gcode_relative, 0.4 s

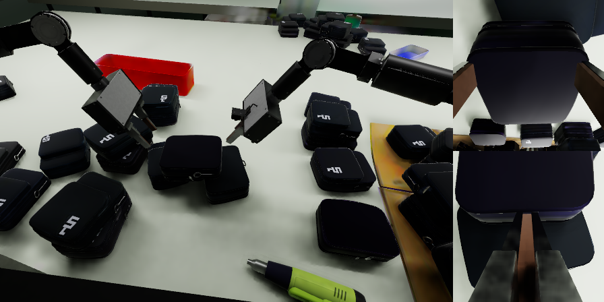R 567 44 191, -4 57 -82, 100 7 0, 0. L 546 272 201, 3 -41 -91, 100 7 0, 61. Base. Head 6 47. Camera 132 8 612, 68 8 -73, 11 -99 0

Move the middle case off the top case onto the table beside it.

T1 G91 G1 X-1.8 Y4.5 Z-21.1 A0.0 B0.0 C0.4 S0.0
T2 G91 G1 X-2.1 Y-3.2 Z-20.5 A-0.1 B0.2 C0.3 S60.9
